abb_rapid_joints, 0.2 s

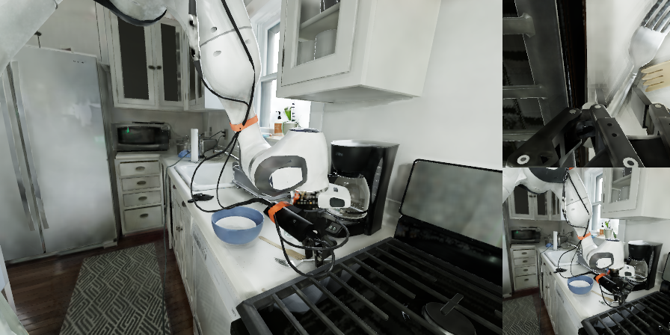R joints -19 34 -10 -122 20 168 -12, 529 -321 18, 18 -12 -98, 54 84 0, 32. Camera 16 -403 365, 85 47 -21, 49 -87 4
MoveAbsJ [-19.4,33.9,-9.7,-121.6,19.6,167.8,-12.1], vmax, fine, tool0;
g_MoveTo 32.1;

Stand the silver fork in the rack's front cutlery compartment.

MoveAbsJ [-19.8,36.0,-9.3,-119.8,19.9,169.1,-12.1], vmax, fine, tool0;
g_MoveTo 32.7;
